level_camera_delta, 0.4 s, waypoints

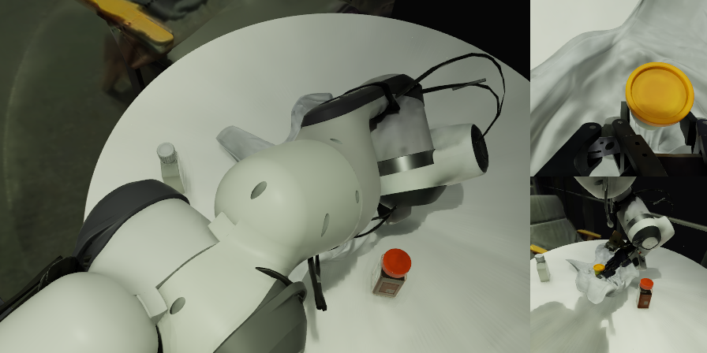R 69 848 492, -67 71 23, 33 0 94, 42. Camera 873, 0 85 52, 100 0 0

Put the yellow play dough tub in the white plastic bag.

R499499498499500500466
